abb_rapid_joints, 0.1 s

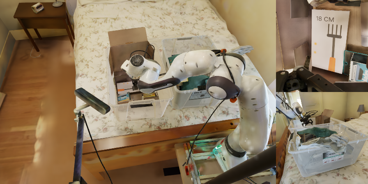R joints 52 32 -2 -100 -23 144 -27, 491 537 104, 35 4 -94, -93 -10 -35, 88. Camera -293 587 1103, 57 -6 -82, -10 -99 0
MoveAbsJ [51.9,31.5,-1.7,-100.3,-22.8,144.4,-27.5], vmax, fine, tool0;
g_MoveTo 88.2;

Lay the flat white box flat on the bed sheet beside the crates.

MoveAbsJ [52.5,34.4,-2.8,-98.0,-24.0,145.3,-25.6], vmax, fine, tool0;
g_MoveTo 88.0;
